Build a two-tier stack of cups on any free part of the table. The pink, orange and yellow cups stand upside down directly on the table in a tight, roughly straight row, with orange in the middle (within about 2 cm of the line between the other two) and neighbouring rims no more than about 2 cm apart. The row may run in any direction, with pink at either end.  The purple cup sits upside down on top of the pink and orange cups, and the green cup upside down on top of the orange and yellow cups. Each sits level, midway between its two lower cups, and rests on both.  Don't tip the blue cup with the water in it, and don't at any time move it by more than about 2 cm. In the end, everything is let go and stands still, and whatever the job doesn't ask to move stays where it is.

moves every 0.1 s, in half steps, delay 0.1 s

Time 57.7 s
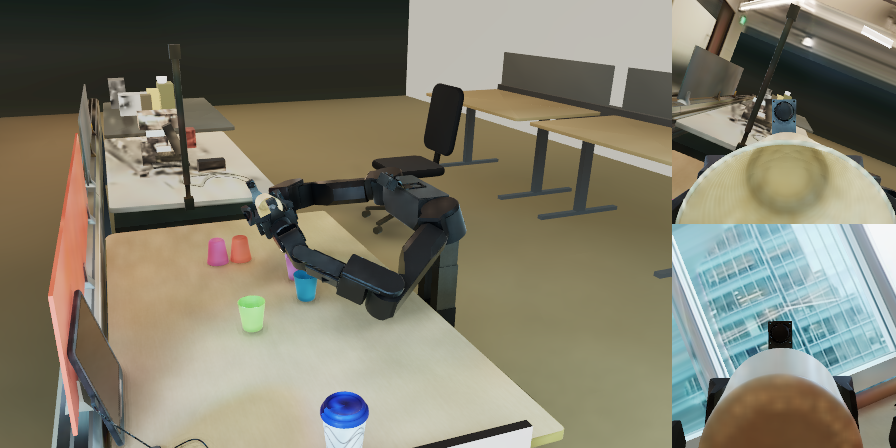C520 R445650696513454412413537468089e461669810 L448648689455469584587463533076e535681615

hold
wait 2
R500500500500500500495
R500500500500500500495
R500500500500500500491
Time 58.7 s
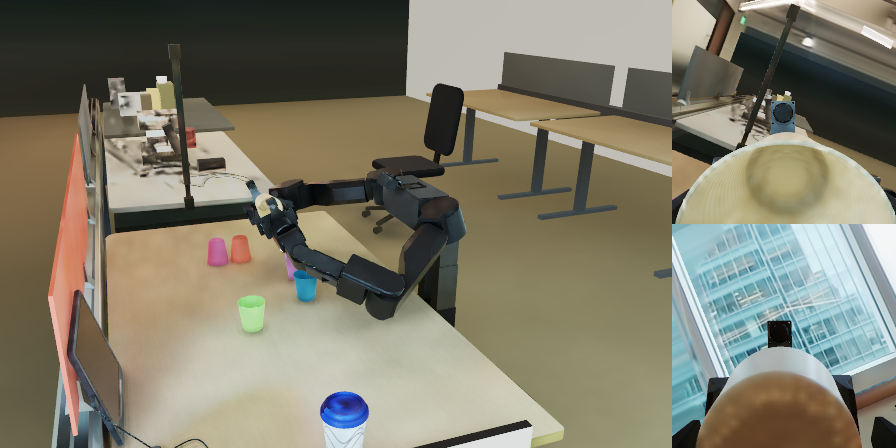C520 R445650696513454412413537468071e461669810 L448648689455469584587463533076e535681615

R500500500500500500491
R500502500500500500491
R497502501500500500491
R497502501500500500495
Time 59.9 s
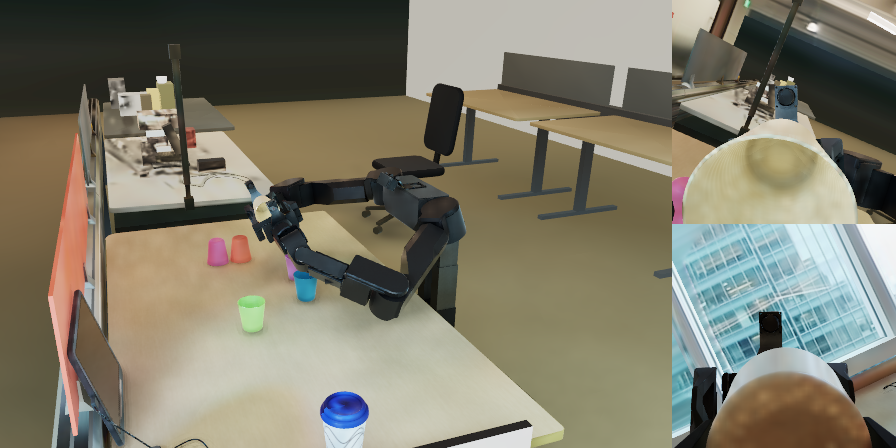C520 R443653699510462408413541474062e463668815 L450651683453477585585461536098e539679613

R497526571537512505500 L535520504464500487500
R506528564537510505500 L531532531464500487500
R509532561537508503500 L534536545463502486500
R505530562537510503500 L533536544463502486500
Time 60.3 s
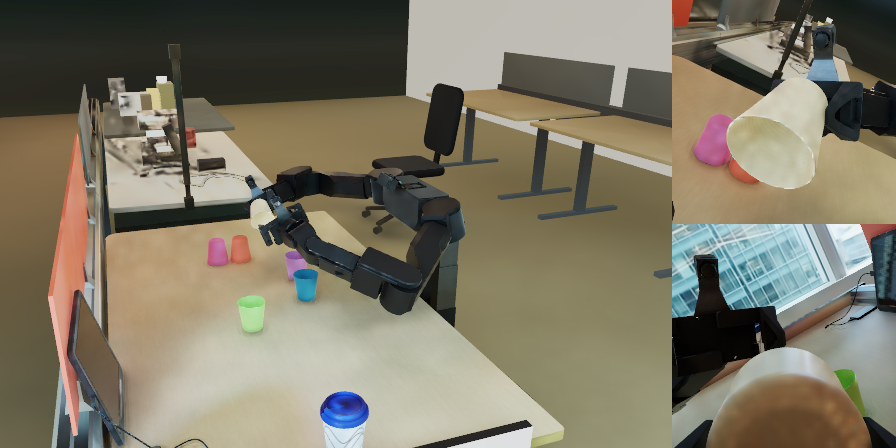C520 R440661712501490401410544494062e469660830 L453657683449504586579461548098e545672608

R502530563537510503500 L534534540464502489500
R504530563535510503500 L532536540464500487500
R502530563535510503500 L533538538463500486500
R504530563537510503500 L534536540462502488500
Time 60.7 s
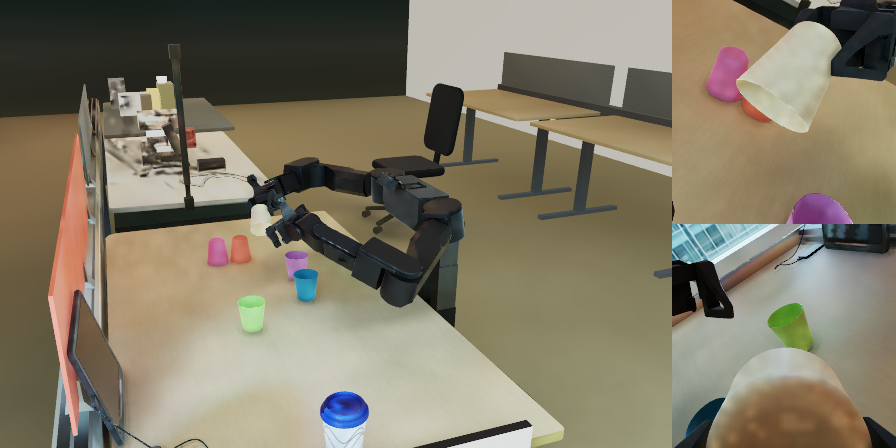C520 R438670724493518402411543514062e476655839 L458666690450531581573465559098e545665608

R502530563537510505500 L531536542464502489500
R502530563537510505500e534488536 L532538546464504487500
R500534564537512503500 L534538553464506487500
R503530561535510504500 L534536558464506487500
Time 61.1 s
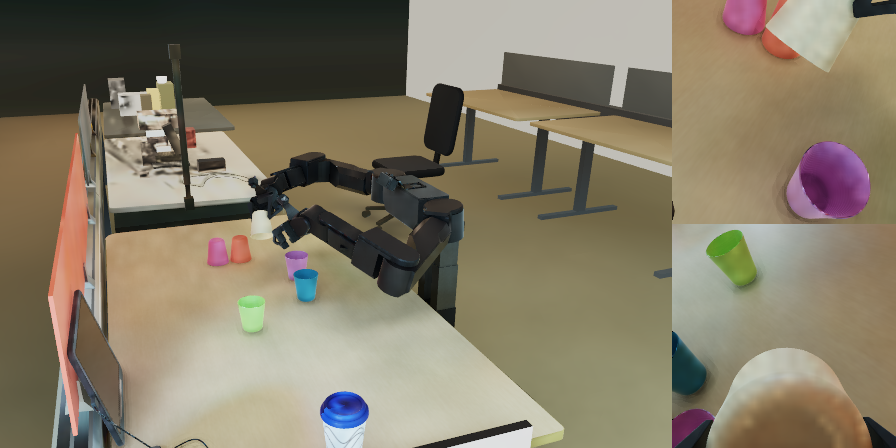C520 R437679736485545412413535533062e482651845 L462674694453556568568473569098e542658609

R501522560534510506500 L534538553463504486500
R500530562535510503500 L532538551463506486500
R500534562537510503500 L532538552463506486500
R499532559535510504500 L527536547466504487500
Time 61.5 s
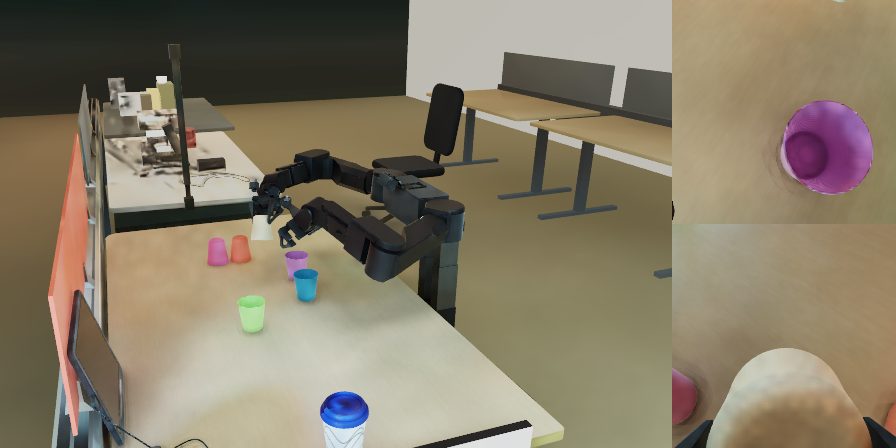C520 R435686748478567429415523548062e485649849 L466683701460576551564483575098e534651615

R505516538521506501500 L523522536479506492500
R505514534516504502500 L518518526481504495500
R501516537520506503500 L515522518478502492500
R501516539519506501500 L517520528479506494500
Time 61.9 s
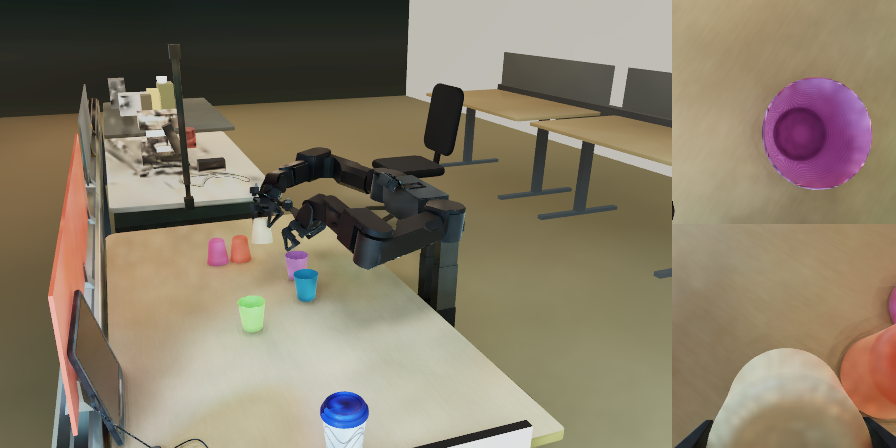C520 R435691755474578443418513555062e487648850 L469688707467586538563490577098e526645622

R503512531516504502500 L514516525482504496500
R501504522509504503500 L512510513490502498500
R505502517506502502500 L510506512492502499500
R503504520508502501500 L512508509491502497500
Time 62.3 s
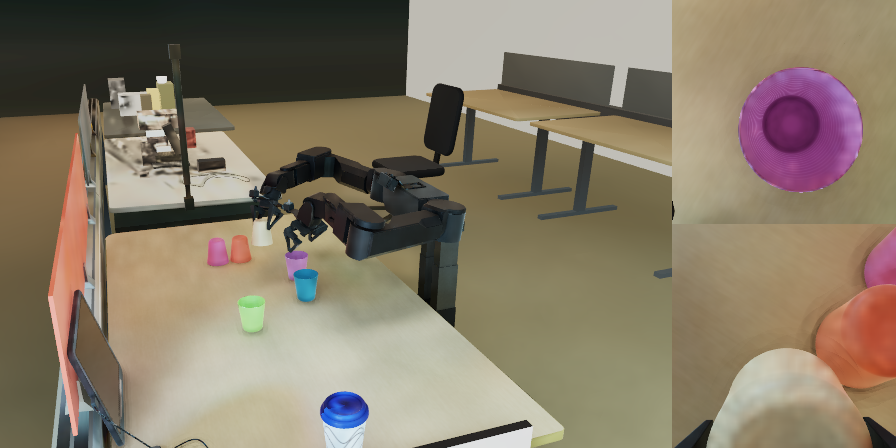C520 R434694759472583451419507559062e487647850 L471691710470590531563494578098e521642627

R502504522510502502500 L510508514488504498500
R502504522510502502500 L510508514488504498500
R503504520508502501500 L508508512488504498500
R503506520508504503500 L508508512490502498500
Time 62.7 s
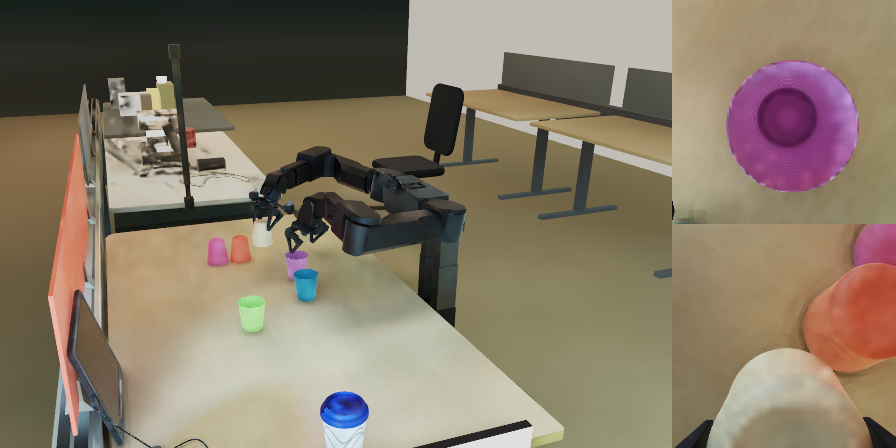C520 R434696762471586457420503560062e487647850 L472693711473593526563497578098e519640630

R503502516506502502500 L504504508494502500500
R507498511 L504502506
R503494510
R503496510
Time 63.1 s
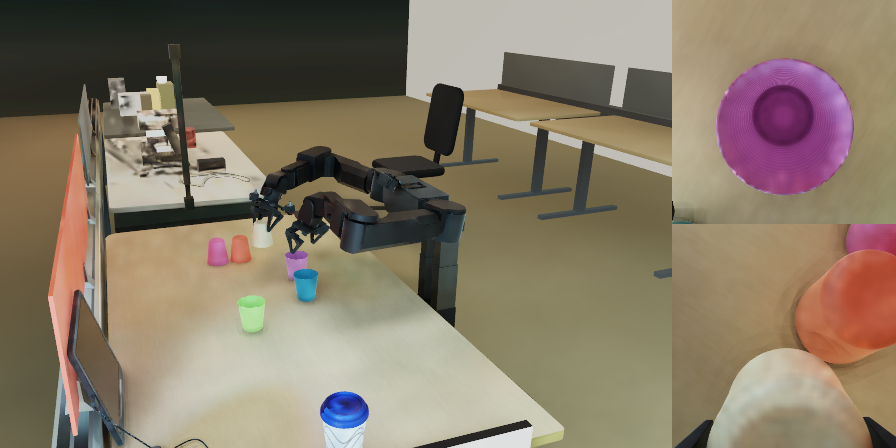C520 R434696763471587460421501561062e487647850 L473693712474594524563498578098e518639631

R503496510
R503496510
R504498508 L503500503
R503500503 L504500501
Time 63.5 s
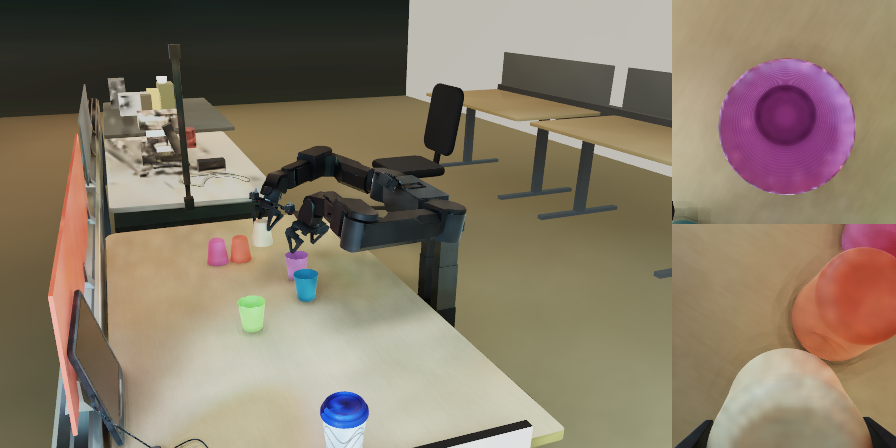C520 R434696764470587460421501561062e488646850 L473693712473594523563499578098e518639632

hold
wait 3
R502512501 L494514504
R503524499 L490526509
R504540501 L484542515
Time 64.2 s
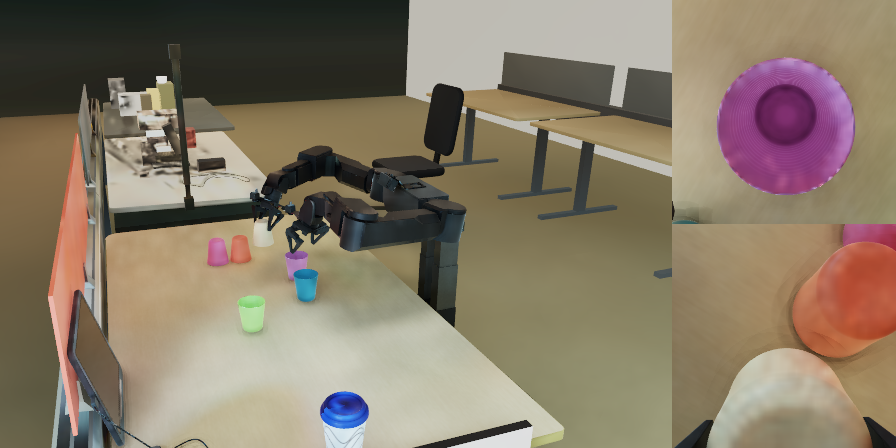C520 R434696764470587460421500561062e488647851 L473694713473594522564501577098e517639632

R506546502 L480548514
R507542505 L485544507502496494500
R506532502 L483536505501494496500
R502528501 L479530505
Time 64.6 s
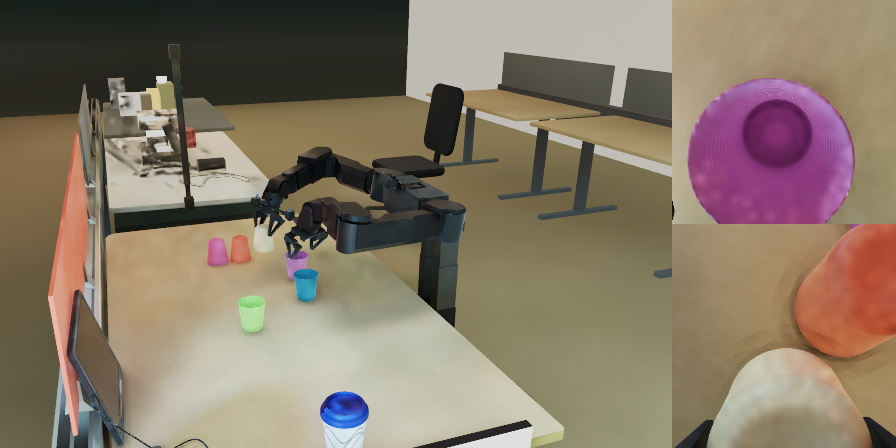C520 R434701764469586460421500561062e488648851 L471700716473594522565501576098e514642635

R504532501 L483532506
R504530501 L484530503
R502522501 L485522499
R502522501 L487520500
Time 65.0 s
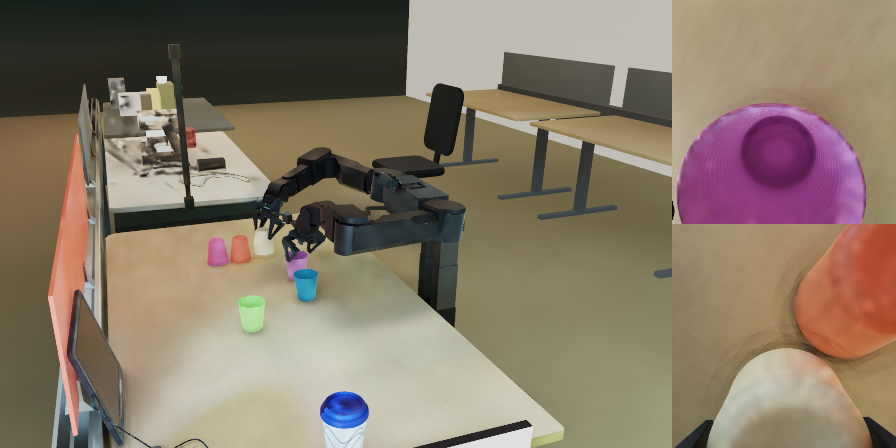C520 R435705764469586460421500561062e487649850 L469704717472594522565501576098e512643637

R502524501 L487522501
R502526501 L486524503
R502526501 L487526501
R502520501 L487518500
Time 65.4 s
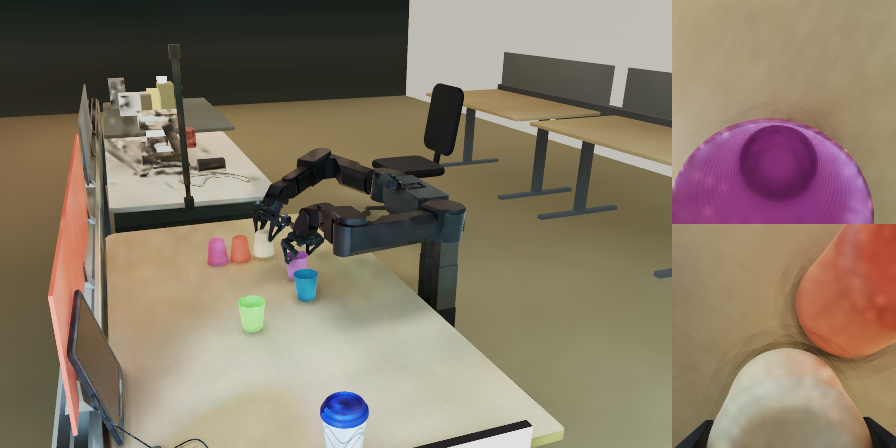C520 R435707765469586460421500561062e487649850 L468706718472594522565501576098e511645638

R502516501 L491514497
R501514498 L492510497
R500512500 L492510497
R502512501 L492510497
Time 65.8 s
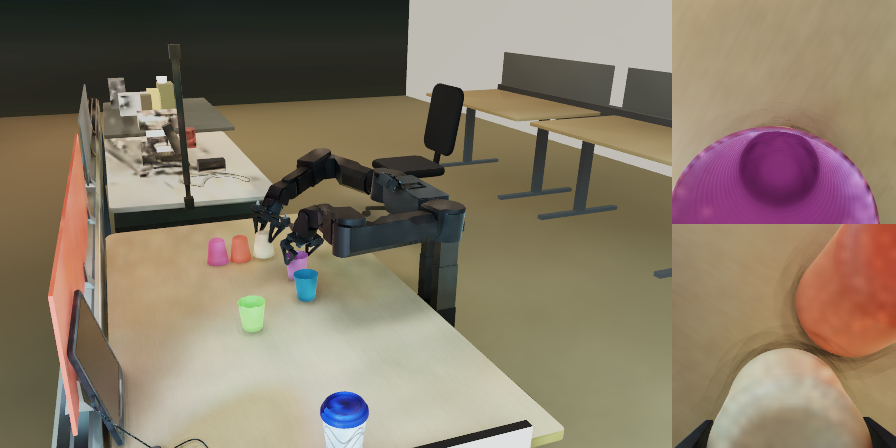C520 R435708765469586460421500561062e487649850 L468706718473594522564501576098e510645638

R501508498 L492510497
R501506498 L494508498
L497504501
L497502501
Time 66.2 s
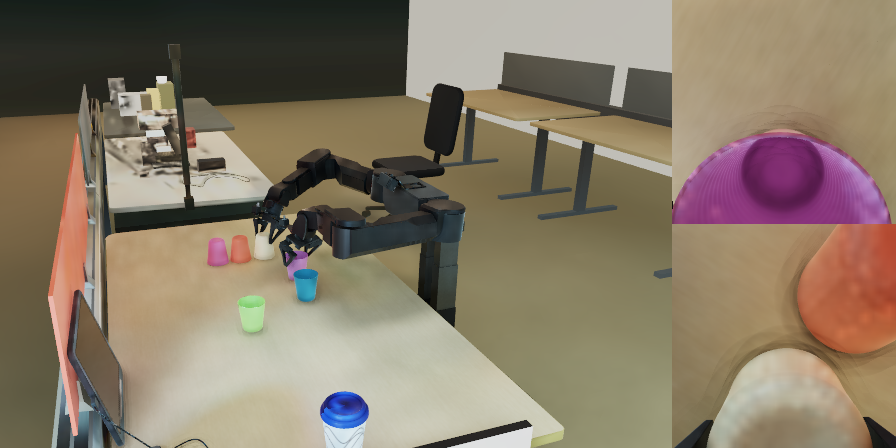C520 R435709765470587460421500561062e487650850 L467707718473594522563500577098e510646638

hold
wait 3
R500502500500500500528 L500502500500500500495
R500500500500500500529 L500500500500500500495
R500500500500500500518 L500500500500500500491
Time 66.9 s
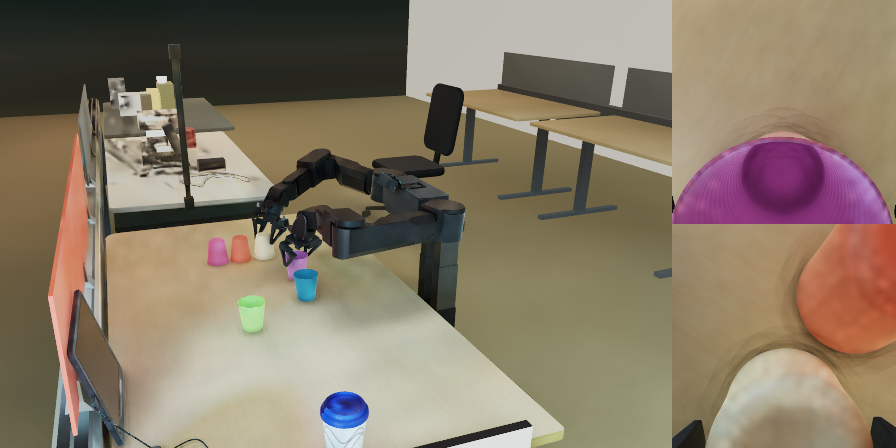C520 R435709765470587460421500561080e487650850 L467708718473594522563500577096e510646638

L500500500500500500491
L500500500500500500491
L501500498500500500491
L501500498500500500491
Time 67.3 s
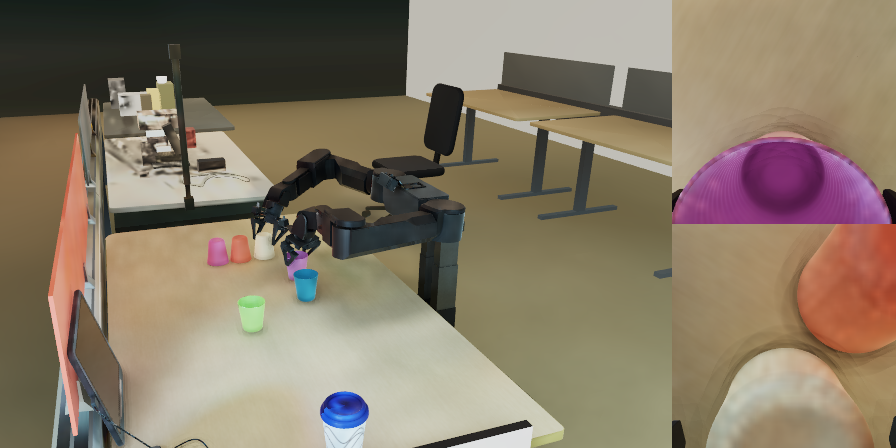C520 R435709765470587460421500561089e487650850 L467708718473594522563500577082e510646638

L500500500500500500491
L500500500500500500491
L500500500500500500495
L500500500500500500495
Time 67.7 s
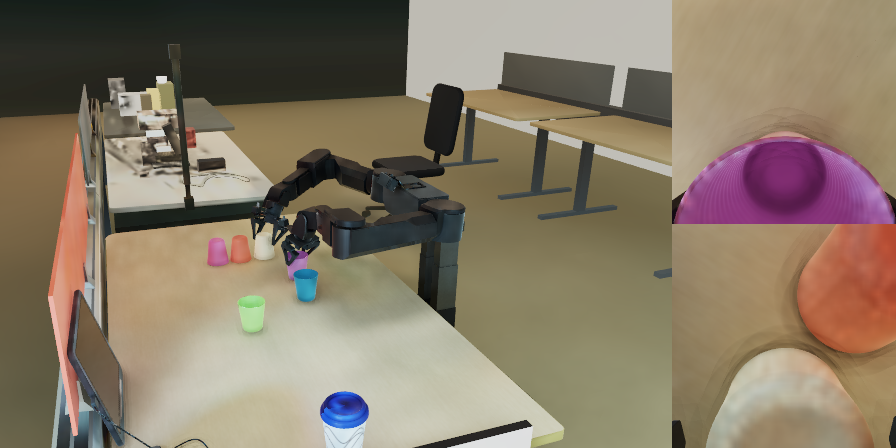C520 R435709765470587460421500561089e487650850 L467708718473594522563500577076e510646638

R502470505496500500500 L500470500509502503495
R505440508492498499500 L500440500518502509505
R506414502482496502500 L494410493529500515500
R500398496476498506500 L495400483534500517500
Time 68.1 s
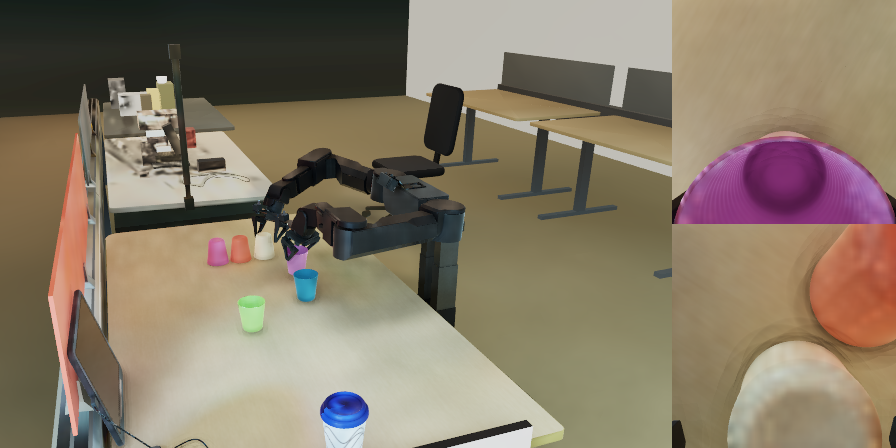C520 R437705765473586457419504559089e488649851 L466702720471591530565495576076e512647636

R500420477471496504500 L494414476536502518500
R500440455465492502500 L493432472534502517500
R501456451464490499500 L490454462535500515500
R498460448463492501500 L487462461535500515500
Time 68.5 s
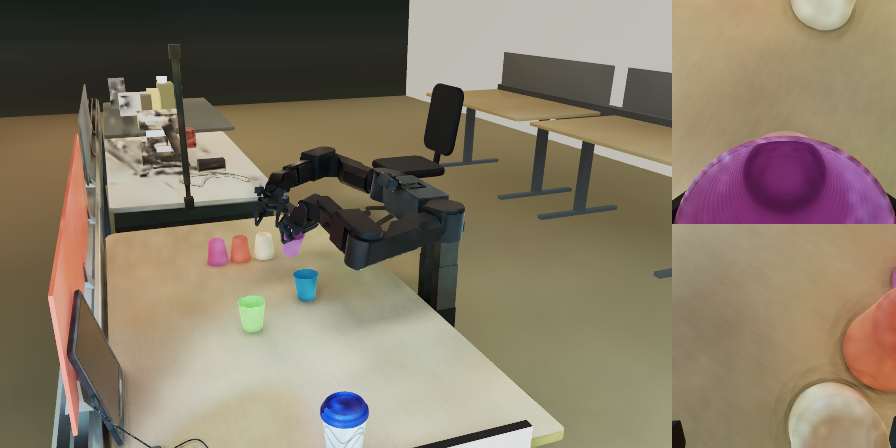C520 R439690758476575438416516552089e491648854 L463685717461576552568485572076e521650625

R500470449465492498500 L484462458536498513500
R504468442465488498500 L479458458536498513500
R502466437465488498500 L473456452536496513500
R502468437465488498500 L472458449535496515500
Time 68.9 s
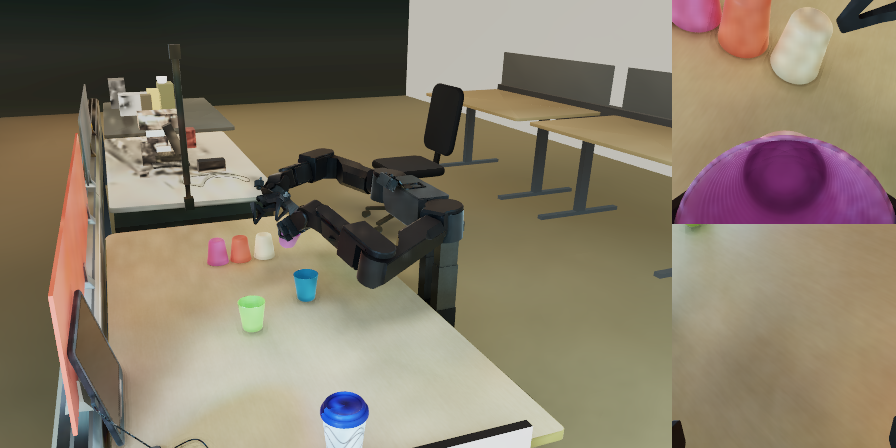C520 R439683748481555419413529540089e489650852 L462677713457556571573475564076e529658617

R501468439467490498500 L472458449533496514500
R501468439465490498500 L474460450534496513500
R504466437464488499500 L471458451536496513500
R503470439465488498500 L472460449536496513500
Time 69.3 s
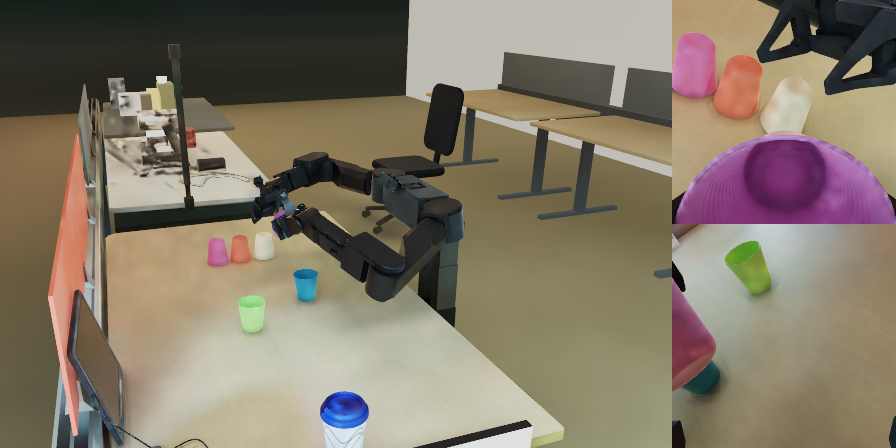C520 R441677736488532406411537524089e484653848 L458668707454531583578469555076e535666613

R503468439465488498500 L471462447534496513500
R502468437465488498500 L473460447534496513500
R502466437465488498500 L471460447536494513500
R501468439465488496500 L474460450536496513500
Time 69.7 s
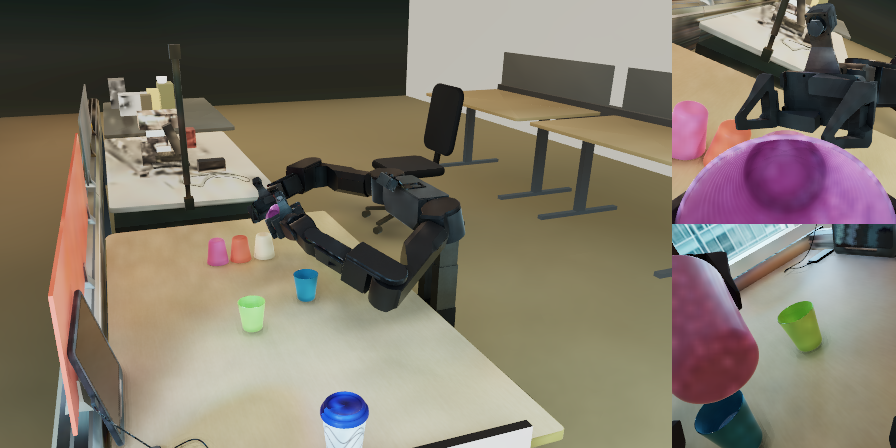C520 R442670724497507400409542506089e476657840 L454660700453504588582464545076e536673613

R501466439463490497500 L474462454534498513500
R499468440463490497500 L473460458536500513500
R502466437465488498500 L476464472532500512500
R500462438467490498500 L479474477524500509500
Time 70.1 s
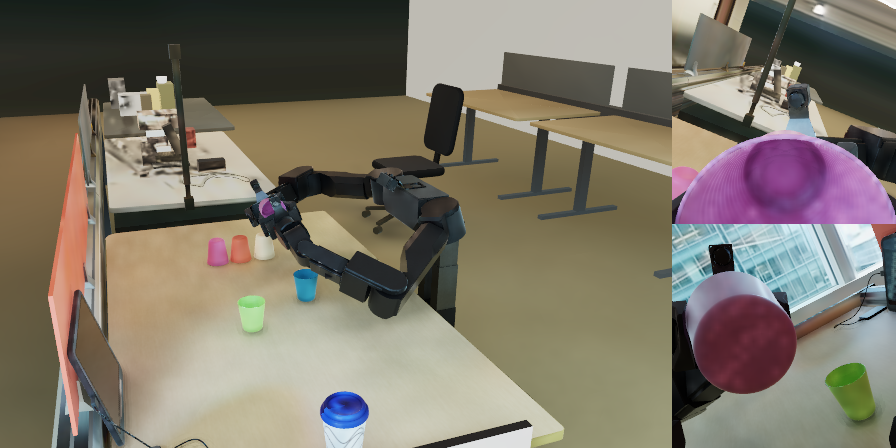C520 R444663712505480402411543487089e469663829 L450652692454478586586463536076e536679614

R498474459479494499500 L489482483513500505500
R497478467485496499500 L491490490506498500500
R497472473483498500500 L500494496
R499472468483496500500 L501494498
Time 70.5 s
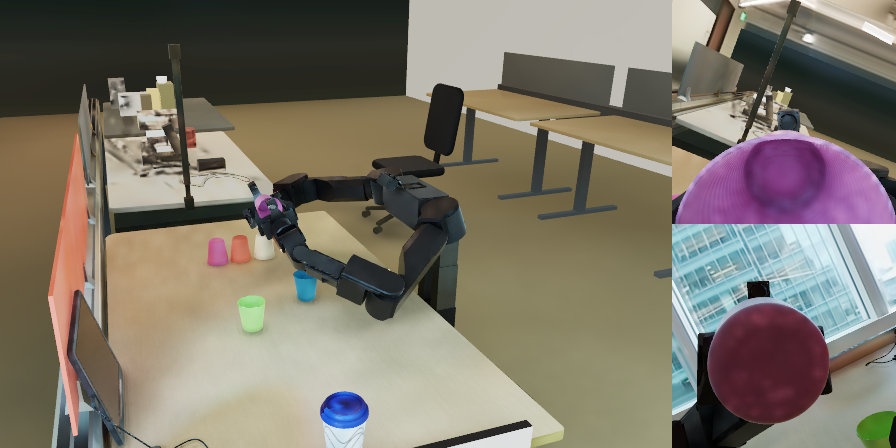C520 R444657704509465407412541476089e464667820 L448649690455470584587463533076e535682615

R507478469487494500500 L501494498
R500484477490498498500 L501494498
R497484484492498499500
R499486485494498500500
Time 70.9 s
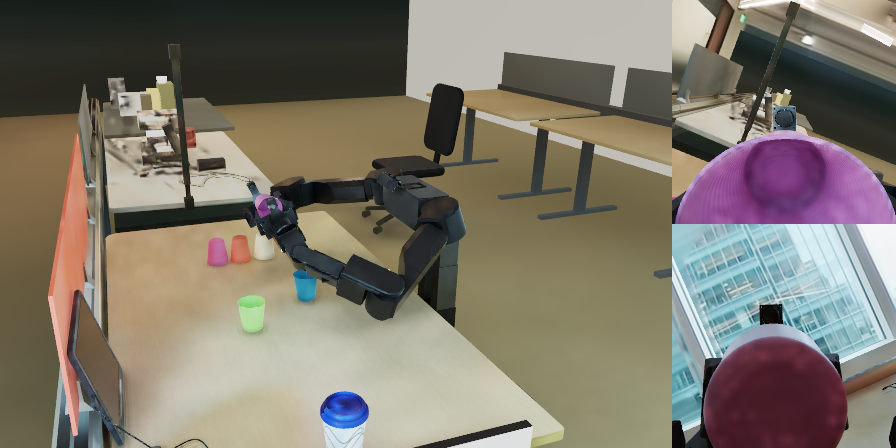C520 R445653699512458410413539471089e462668814 L448649689455469584587463532076e535682615

R499486485494498500500
R503484486494498500500
R501484485494500500500
R502486488
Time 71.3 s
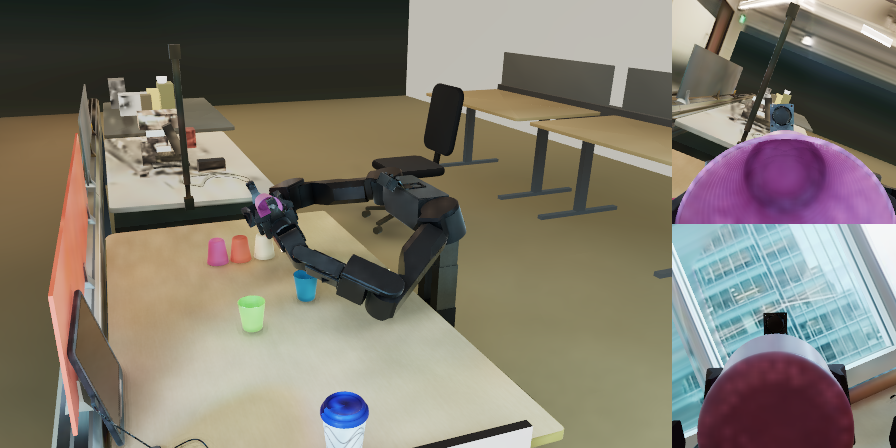C520 R445652697512456411413538469089e461669812 L448649689455469584587463532076e535682615

R502490490
R500492494
R500492496
R500492496
R500492496
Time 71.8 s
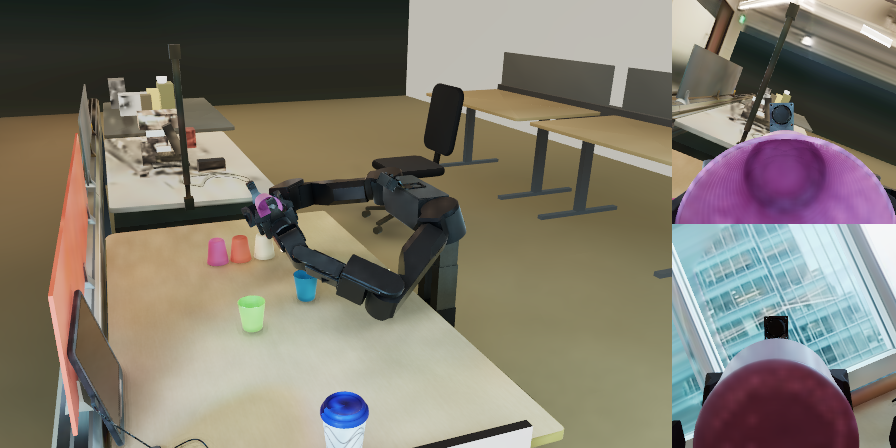C520 R445651696512455412413538469089e461669811 L448649689456469584587463532076e535682615

R501494498
hold
hold
hold
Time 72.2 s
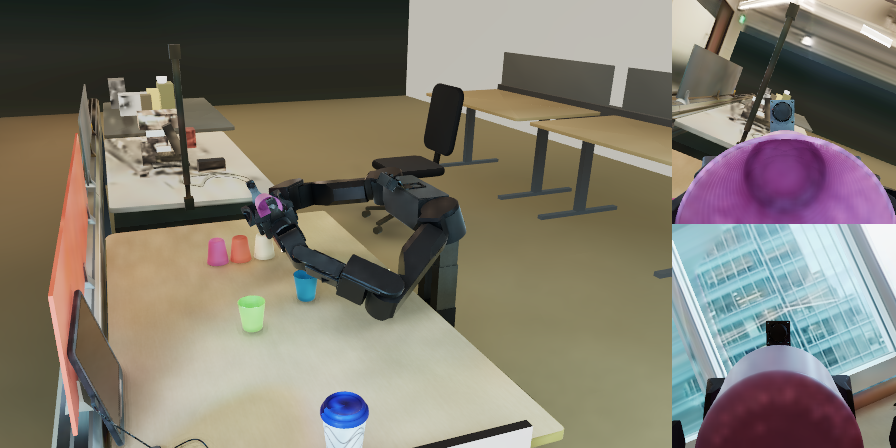C520 R445650696512454412413537468089e461669810 L448649689456469584587463532076e535682615

hold
R500500500498498499495
R500500500498498499495
R499502497500500500491
R501502498500500500491
R502502501500500500491
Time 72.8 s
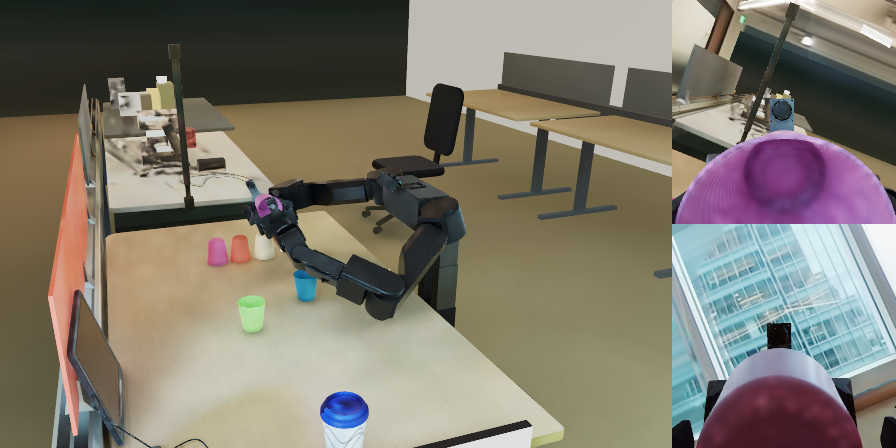C520 R445650696513454412413537468079e461669810 L448649689455469584587463532076e535682615

R502502501500500500491
R503502499500500500491
R500502500500500500491
R500502500501500498491
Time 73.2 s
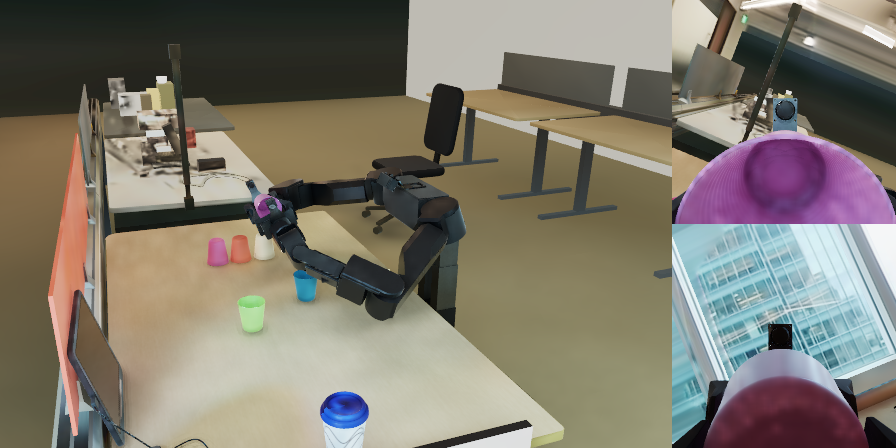C520 R445650696513454412413537468064e461669810 L448649689455469584587462533076e535682615

R500502500501500498491
R500502500500500500495
R498504499500500500495
R497502501501500498495 L502500501499500502525
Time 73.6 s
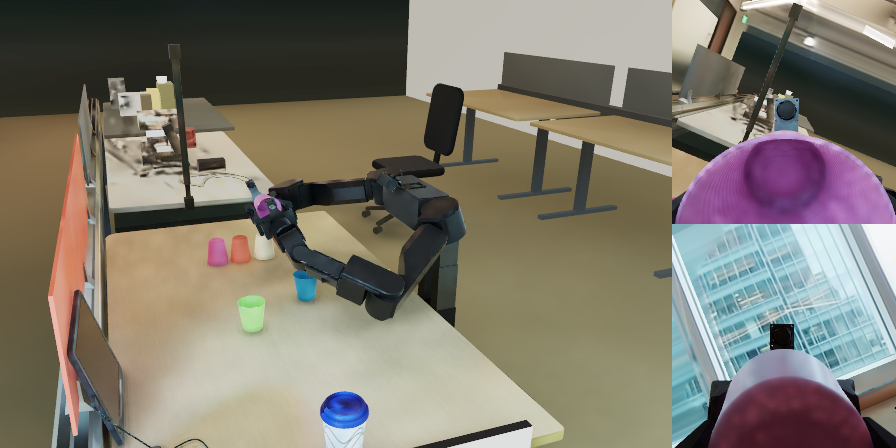C520 R445650696513454412413537468062e461669810 L448649689455469584586462533076e535682615

R500502500501500498506 L502500501499500502525
R491504524511502500500 L508502473491496495515
R480504548521506501500 L518506447485492488500
R467506567528512504500 L522512423478486485500
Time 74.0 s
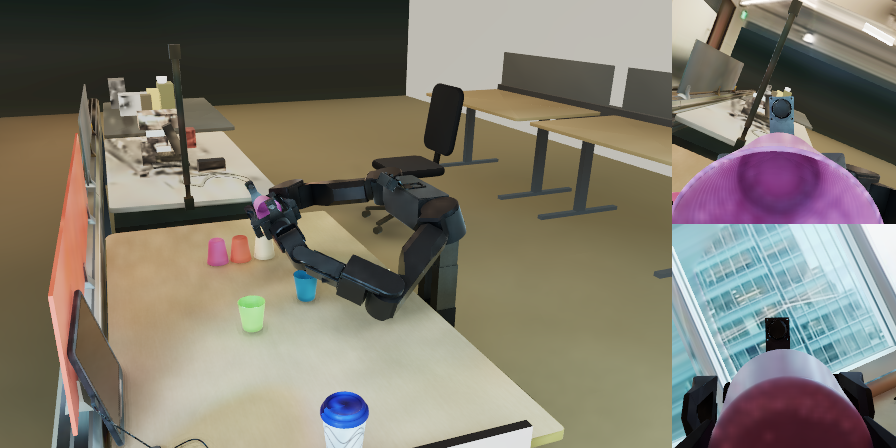C520 R445652696512458410414540469062e461668811 L448650688454472584585460533098e536681614

R458502574534516506500 L523514415470484484500
R478496543521508506500 L517502453479492492500
R486498537520506503500 L509514469482492491500
R476514542533510502500 L502536467474488484500
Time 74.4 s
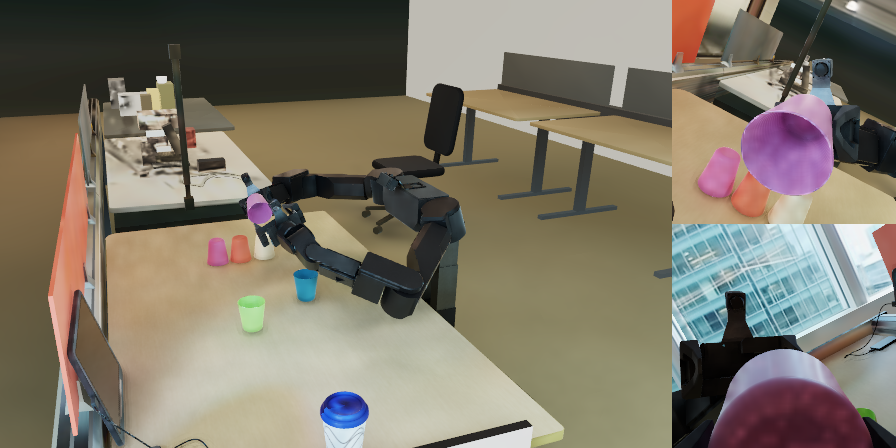C520 R438654706505477403411544485062e466661823 L450652675445489583578458546098e546675608

R468508556537512505500 L504540455468486482500
R458502568534516506500e530468552 L504532444468484482500
R461508560537516505500e527474542 L502534448468484482500
R466506556535514504500 L503538452468484482500
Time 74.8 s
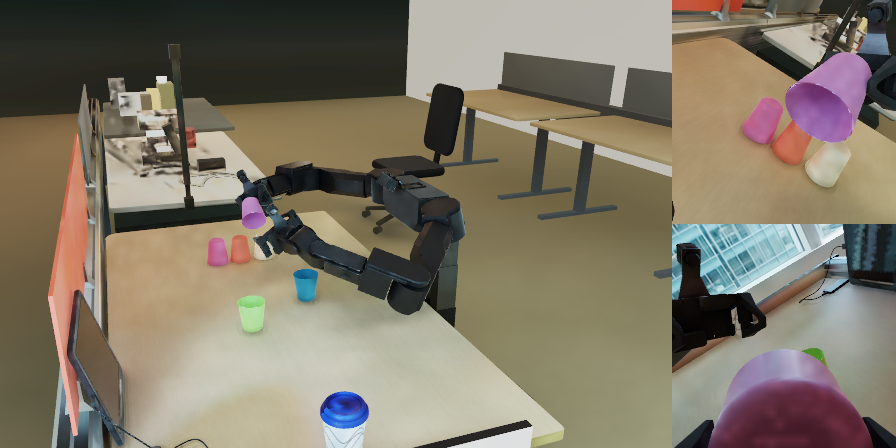C520 R431661715498506400411545504062e469655829 L449661667438513578567457561098e550670606

R468490556531512507500 L504538450468484482500
R465498560534512506500 L506536451468486482500
R458514561538514506500 L504534450468486482500
R454512562538518506500 L502536448468484482500
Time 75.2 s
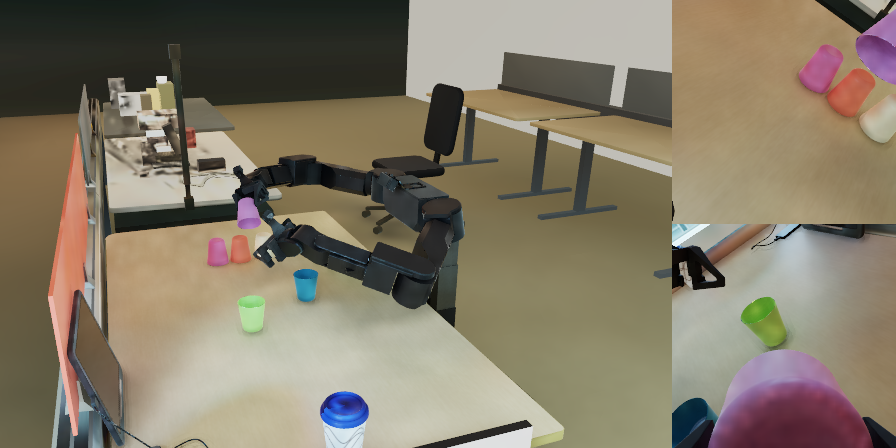C520 R427664723493532405411540520062e473650833 L448670659435538566554462575098e553665605

R451504563534518506500 L503536446470484483500
R455506564534516506500e513482511 L504536444471484481500
R452510565537518505500e510482508 L502536443469484480500
R455506562535516504500 L500534442468484482500
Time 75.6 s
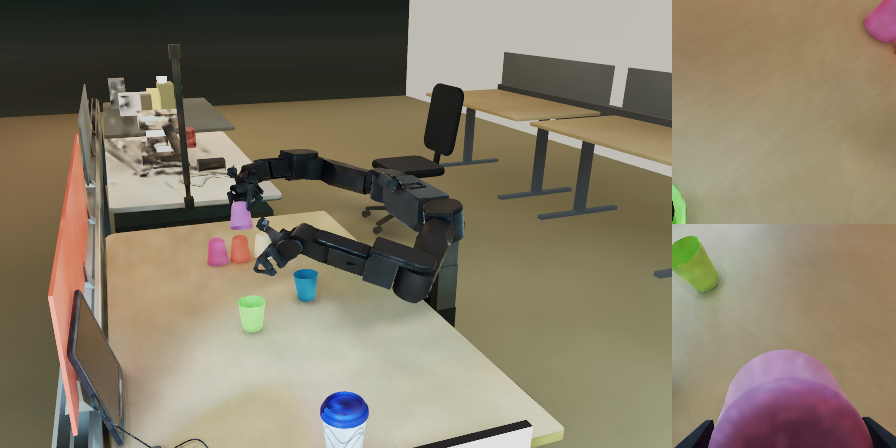C520 R419670734484557420413529539062e474645834 L448679651437560550542472587098e553660605

R456494560534514506500 L499536444471484481500
R458502555533514504500 L497536445473484481500
R469502538520512503500 L496520460483488489500
R476500523518508504500 L495512473486492493500
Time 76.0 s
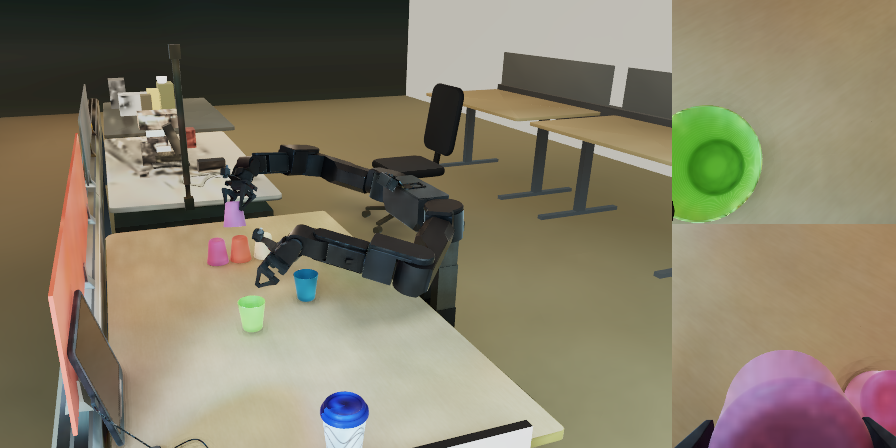C520 R412672746476574437417518552062e475642834 L449687642442576531530485594098e552657605

R481502523522506504500 L496516471483492489500
R479496522518506503500 L494516470485492490500
R480494520516506504500 L493512474488492493500
R484492513509504503500 L497504480491494497500
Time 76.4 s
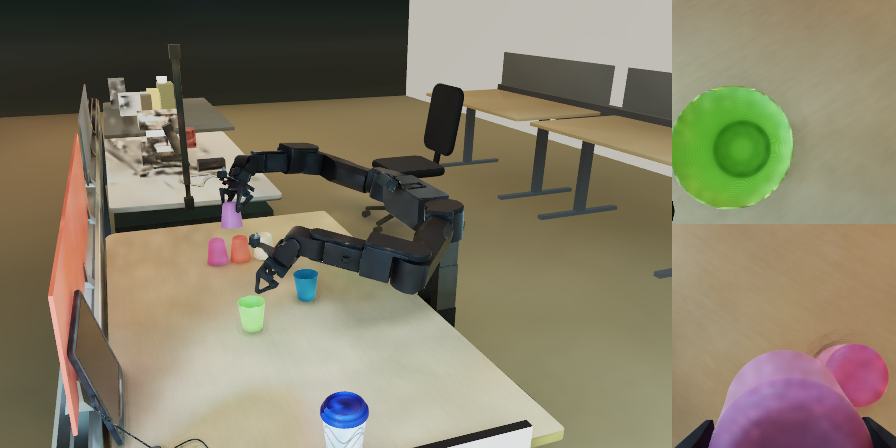C520 R409674750473582449419510557062e475639832 L449690638447582521525492596098e550655606

R490492509507502503500 L496502482491494497500
R489494511509504503500 L497504480491494497500
R486492514509504503500 L496506482491496497500
R487492512509502503500 L497506480491494495500
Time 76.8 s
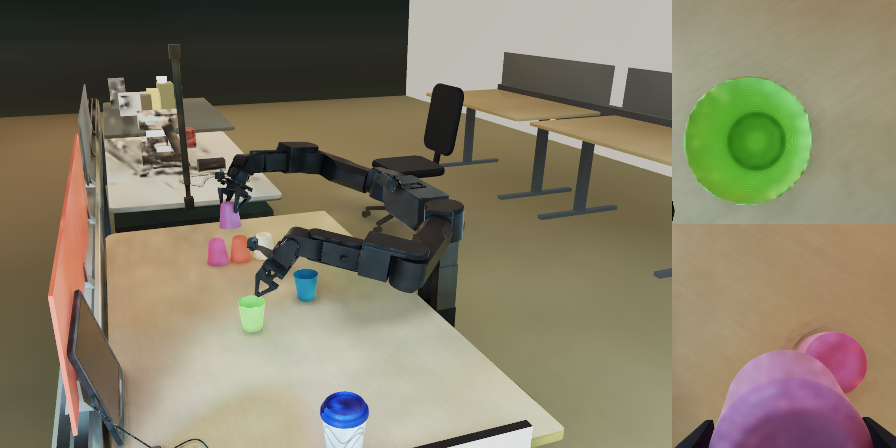C520 R407675752472584454420506559062e474638831 L448692636449584516523495597098e549654607

R486492514511504504500 L496504477491494495500
R489492511507504503500 L494500481493496497500
R492490504 L497498484494496500500
R495490502 L499496487
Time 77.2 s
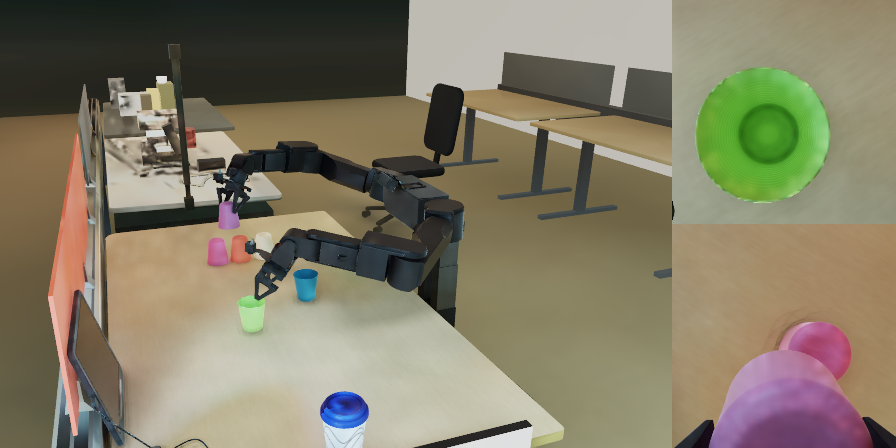C520 R406676754471587459421503561062e474637830 L448694634451586512521498598098e548654607

R495490502 L499494491
R495488502 L499494491
R497490501 L499496491
R499496502 L498496493
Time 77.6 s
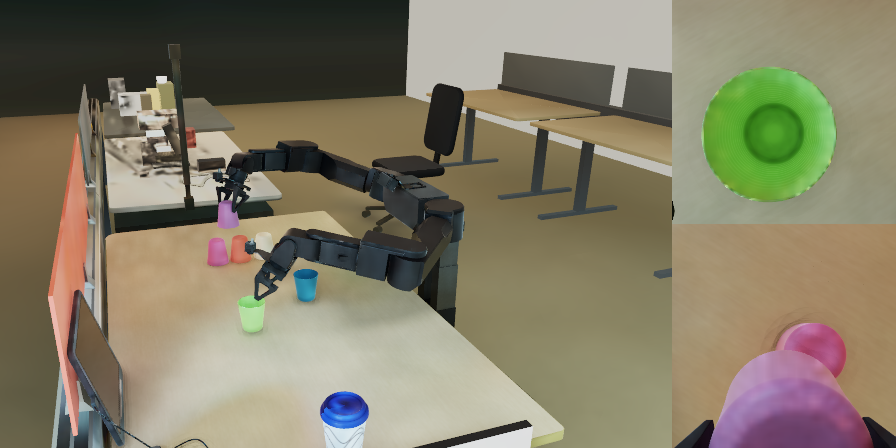C520 R405675754471586459421502561062e474637830 L448694634451586511520499598098e547654607

L500500494
L500500496
L500500496
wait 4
R500512500 L492514499
R498524499 L484526498
R499540502 L475544504
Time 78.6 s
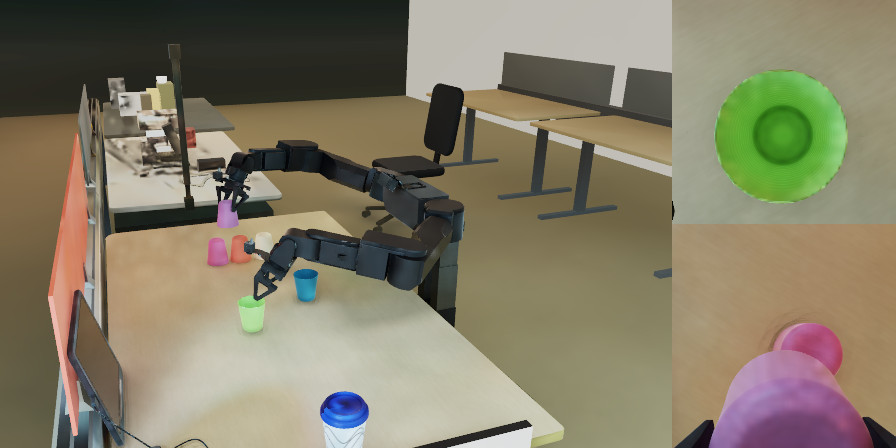C520 R405675755470586460421501561062e474637830 L447693632450586509519501598098e547653608

R501544503 L473550509
R505546504 L484550509
R506540502 L490546505
R503534503 L488538504
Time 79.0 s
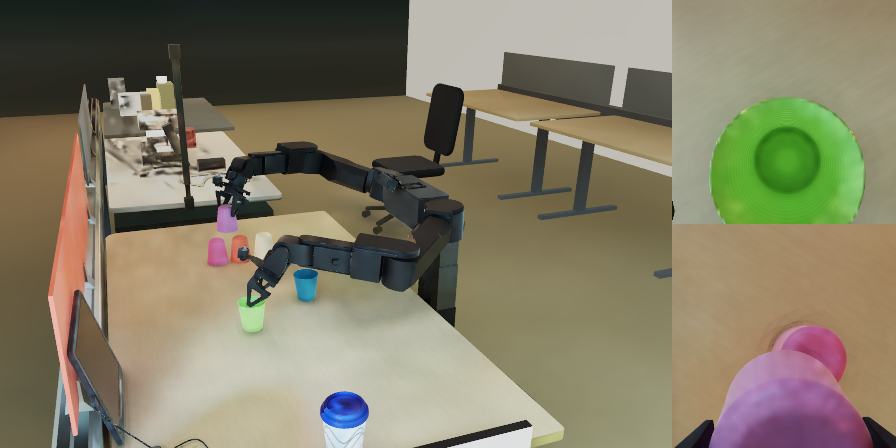C520 R404679754469586460421500561062e473638830 L442698632449586509519501598098e543655609

R505536504 L489540507
R505536504 L490538509
R504528506 L495530509
R504526508 L495528507
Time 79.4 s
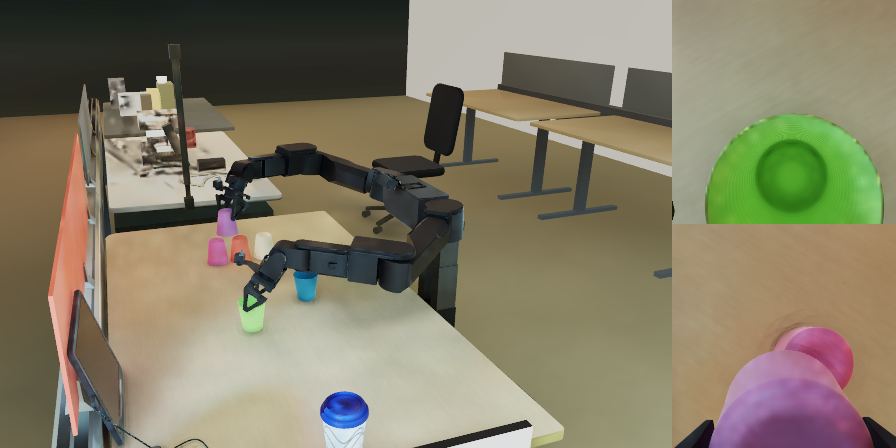C520 R404682753469586460421500561062e473639830 L440702632449586509519501598098e541656610

R504528508 L495530509
R504532508 L495532509
R505532510 L494534511
R503526510 L497528507
